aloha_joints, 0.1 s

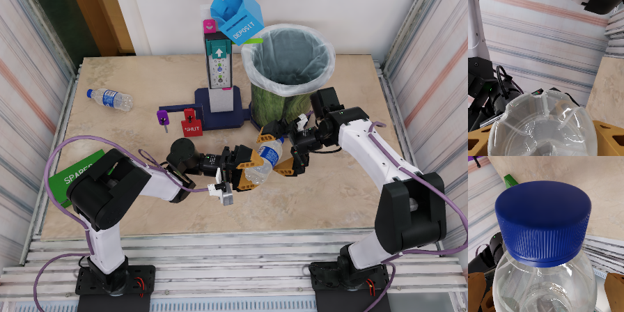R joints 13 87 65 -50 -55 51, 269 -99 199, -2 84 -55, -49 -48 -73, 86. L joints -40 107 41 78 61 64, 214 -68 214, -19 -98 9, -25 -3 -97, 54. Camera -168 -5 967, 49 0 -87, -2 -100 -1
[-0.700, 1.874, 0.711, 1.362, 1.060, 1.126, 0.59, 0.233, 1.522, 1.142, -0.877, -0.968, 0.884, 0.92]

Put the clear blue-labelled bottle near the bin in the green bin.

[-0.700, 1.874, 0.711, 1.362, 1.060, 1.126, 0.55, 0.168, 1.538, 1.213, -1.105, -0.987, 0.710, 0.92]
